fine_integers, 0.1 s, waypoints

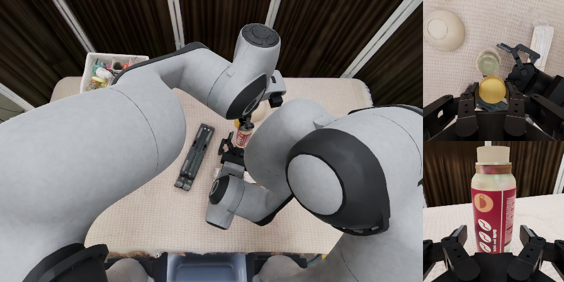R 466 -151 70, 93 -33 -19, -33 -94 0, 74. L 466 -128 214, -1 0 -100, -99 -16 1, 37. Camera 144 -36 845, 37 0 -93, -2 -100 -1
46641,-15146,7028,22422,-3872,18432,7370,46578,-12826,21355,23912,-20298,-43,3703

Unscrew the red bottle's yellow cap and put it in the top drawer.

46582,-15181,7946,22174,-3901,18658,7793,42770,-3763,23566,24037,-20208,8,7
